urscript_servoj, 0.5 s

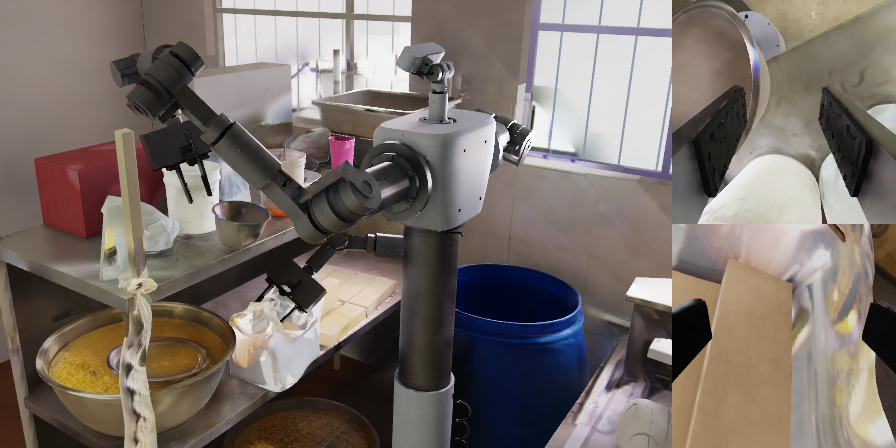R joints -74 93 57 -80 41 53 -83, 468 101 159, 29 74 -60, 87 5 49, 85. L joints -53 63 58 -78 28 -95 3, 433 355 599, -29 -8 -95, 38 90 -19, 41. Camera -756 1446 1102, 55 -76 -34, -81 -59 0
servoj([-1.2971, 1.6254, 0.9884, -1.3999, 0.7195, 0.9263, -1.4546]) # right
rq_move(23) # right
servoj([-0.9239, 1.1054, 1.0162, -1.3539, 0.4955, -1.6514, 0.0517]) # left
rq_move(144) # left

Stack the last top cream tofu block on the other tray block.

servoj([-1.1998, 1.7024, 1.1481, -1.1187, 0.8497, 1.1604, -1.4637]) # right
rq_move(27) # right
servoj([-0.9241, 1.0957, 1.0158, -1.3717, 0.4995, -1.6396, 0.0487]) # left
rq_move(147) # left
